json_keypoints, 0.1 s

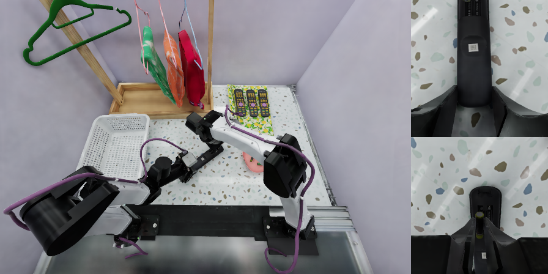R 334 -24 64, 36 -37 -86, -79 -61 -6, 9. L 238 86 19, 54 -71 -45, -79 -61 1, 47. Camera 29 26 703, 47 0 -88, 1 -100 0
{"right": {"points": [291.5, 21.1, 167.1, 345.9, -14.6, 65.2, 322.8, -32.6, 63.4]}, "left": {"points": [173.3, 170.8, 73.0, 211.8, 65.4, 19.0, 264.5, 105.9, 18.6]}}

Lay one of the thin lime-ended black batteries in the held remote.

{"right": {"points": [291.8, 26.5, 161.0, 342.4, -13.1, 59.1, 326.8, -25.6, 58.2]}, "left": {"points": [173.2, 170.7, 73.1, 230.0, 79.4, 18.8, 246.2, 91.8, 18.7]}}
